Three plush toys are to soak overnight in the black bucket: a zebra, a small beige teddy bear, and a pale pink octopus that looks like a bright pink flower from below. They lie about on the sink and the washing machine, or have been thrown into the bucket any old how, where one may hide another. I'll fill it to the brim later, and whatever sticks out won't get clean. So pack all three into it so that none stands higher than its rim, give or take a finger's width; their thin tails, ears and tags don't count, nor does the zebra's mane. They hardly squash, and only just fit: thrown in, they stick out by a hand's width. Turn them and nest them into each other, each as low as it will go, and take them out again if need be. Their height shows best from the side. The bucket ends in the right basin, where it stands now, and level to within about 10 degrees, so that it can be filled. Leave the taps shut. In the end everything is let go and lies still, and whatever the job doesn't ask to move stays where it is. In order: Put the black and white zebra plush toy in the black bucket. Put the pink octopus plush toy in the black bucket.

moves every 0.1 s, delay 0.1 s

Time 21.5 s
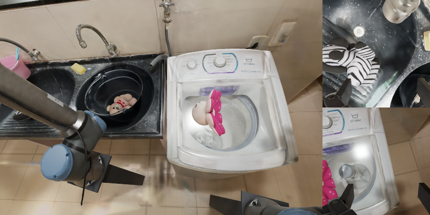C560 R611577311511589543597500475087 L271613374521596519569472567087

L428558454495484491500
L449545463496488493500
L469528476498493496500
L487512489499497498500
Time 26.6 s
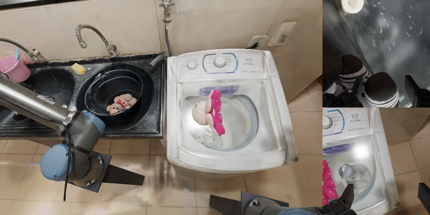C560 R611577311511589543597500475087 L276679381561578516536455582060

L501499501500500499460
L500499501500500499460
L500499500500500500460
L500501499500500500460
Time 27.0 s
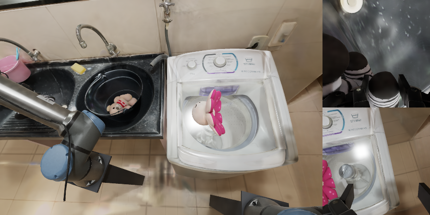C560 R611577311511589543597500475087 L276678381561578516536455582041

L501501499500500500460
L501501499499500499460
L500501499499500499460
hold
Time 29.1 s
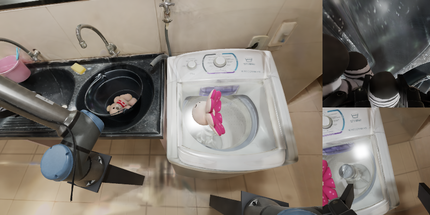C560 R611577311511589543597500475087 L279653372561578515536455582039

L508486481498489494490
L525461450494470481490
L533450439493462475490
L521466462495475483490
L506489490499493495490
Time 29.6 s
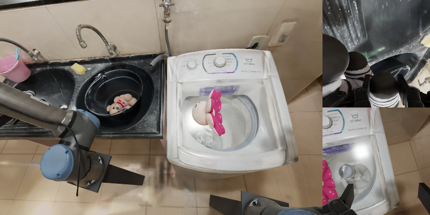C560 R611577311511589543597500475087 L286642357569565532499457590039

hold
hold
hold
L502499502
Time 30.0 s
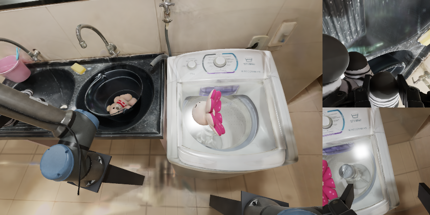C560 R611577311511589543597500475087 L287640356569564534496457590039

L507499507498499502490
L515499514496498504490
L523497521494496507490
L531496526494495509490
L539495530493494511490
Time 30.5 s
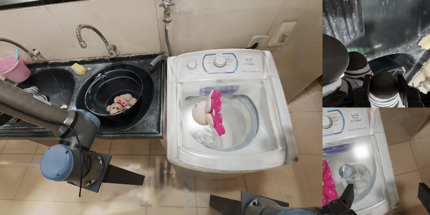C560 R611577311511589543597500475087 L293640361564570532495462592039

L547495533494493512490
L554494535494491513490
L560493534497489513490
L565491532498488513490
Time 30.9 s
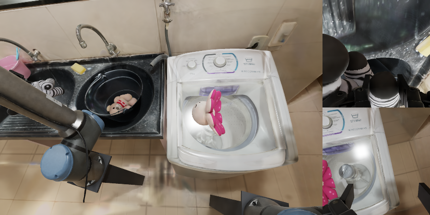C560 R611577311511589543597500475087 L310639373549581532491468594039

L569491528501488513490
L573490524503488512490
L575490519506488510490
L576490513508487508490
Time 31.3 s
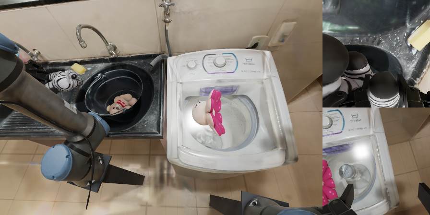C560 R611577311511589543597500475087 L335636383531587539482465592039

L574491507509488507490
L571491502510489505490
L567492498511491503490
L561493495511492501490
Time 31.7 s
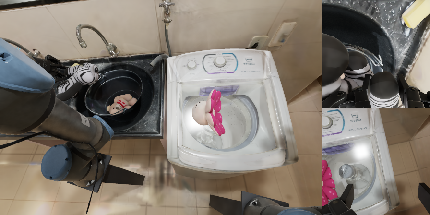C560 R611577311511589543597500475087 L362633385517584552472453584039

L552495493510494501490
L542496493508495500490
L532497493506497500490
L520498495504498499490
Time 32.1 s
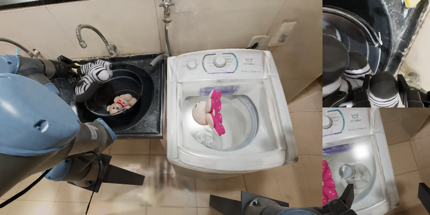C560 R611577311511589543597500475087 L380631383512577563466444575039

L509499497
L502500500
hold
hold
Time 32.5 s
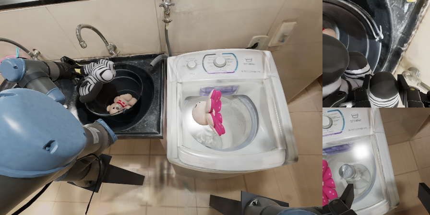C560 R611577311511589543597500475087 L384631382511575565465442573039

hold
hold
L500503500499499500490
L498513501496496500490
L497528501492493500490
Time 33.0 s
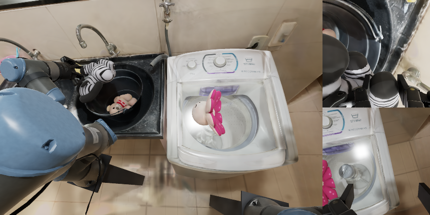C560 R611577311511589543597500475087 L383631382511576565464442574039

L496543502488489501490
L496552501486485502490
L497557501486482504490
L497558499488481506490
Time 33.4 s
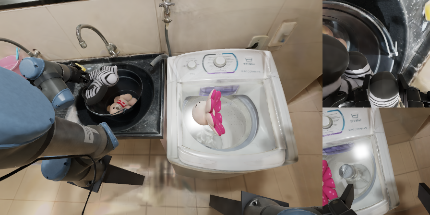C560 R611577311511589543597500475087 L382646383500584554454452575039

L499556497490480508490
L500551495493480509490
L502543494496482510490
L502535493498485509490
